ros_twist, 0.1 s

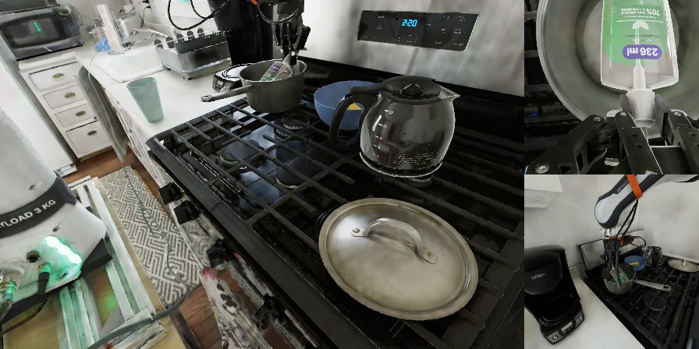R 665 81 145, -9 2 -100, 7 100 1, 26. Camera 130 -511 367, 43 66 -62, 78 -62 -13

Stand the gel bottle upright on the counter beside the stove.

twist: {linear: {x: 0.002, y: 0.106, z: 0.177}, angular: {x: 0.19, y: -0.34, z: 0.59}}
gripper: {position: 0.000}
